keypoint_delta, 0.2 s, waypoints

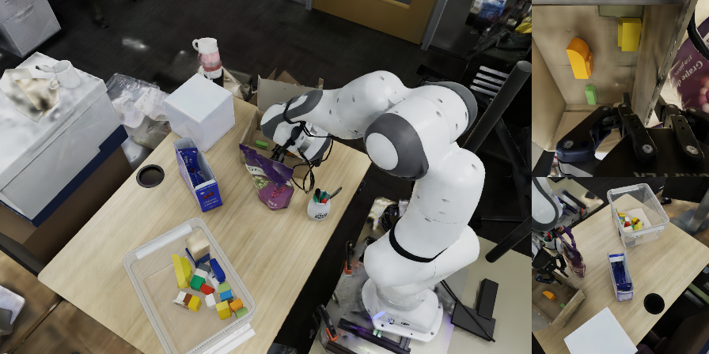R 26 1085 795, -41 90 12, -29 0 -96, 36. Camera 1163, 0 83 55, 100 0 0

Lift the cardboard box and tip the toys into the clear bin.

R502499500498500496500500504
